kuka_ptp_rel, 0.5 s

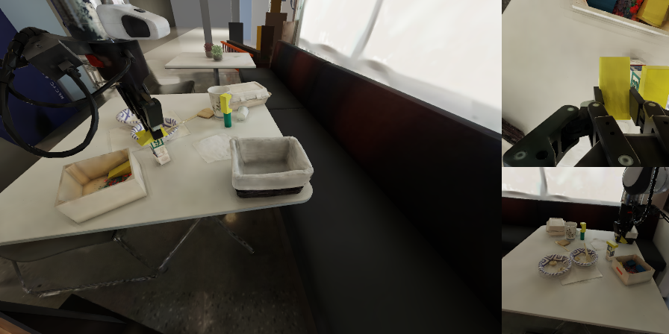R joints -4 11 -18 -142 9 154 -6, 443 -188 126, 2 1 -100, 42 91 2, 29. Camera 191 -487 329, 70 18 -69, 27 -96 3

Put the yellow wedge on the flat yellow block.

PTP_REL {A1 2.45, A2 1.23, A3 1.11, A4 2.36, A5 -0.11, A6 -0.88, A7 3.86}
GRIP(0.2)
